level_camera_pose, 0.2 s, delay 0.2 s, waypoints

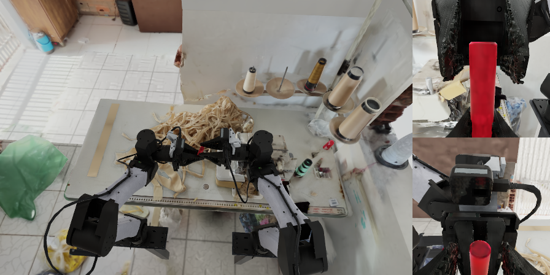R -5 686 369, -100 0 7, 7 1 100, 36. L -13 731 369, 100 0 -7, -7 -2 -100, 13. Camera 1000, 1 86 52, 100 -1 0
R499672342400500507507501600036 L497683342600500493493498400013

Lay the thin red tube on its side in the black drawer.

R510673342401500516516501599037 L483686342599505515515494401000
